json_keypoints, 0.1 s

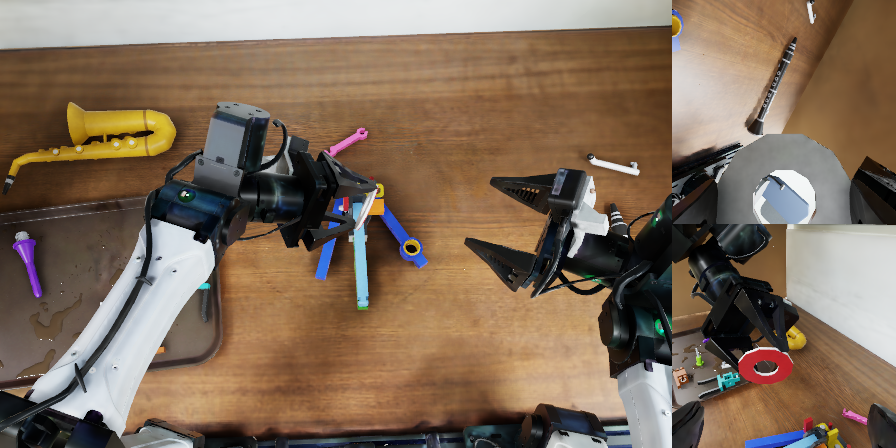R 252 -143 320, 49 87 -9, 87 -49 -1, 78. L 299 -3 252, 11 -87 -48, 47 -38 80, 61. Camera 27 35 890, 36 -1 -93, -4 -100 0
{"right": {"points": [193.7, -247.5, 330.5, 209.5, -119.2, 320.3, 295.0, -167.3, 319.4]}, "left": {"points": [285.8, 102.1, 309.2, 317.7, -17.9, 284.1, 279.8, 12.8, 219.6]}}

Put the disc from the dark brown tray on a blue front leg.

{"right": {"points": [193.7, -247.5, 330.5, 209.8, -119.4, 320.3, 294.7, -167.2, 319.4]}, "left": {"points": [281.7, 70.6, 331.1, 301.0, -52.2, 320.4, 267.5, -33.5, 263.8]}}
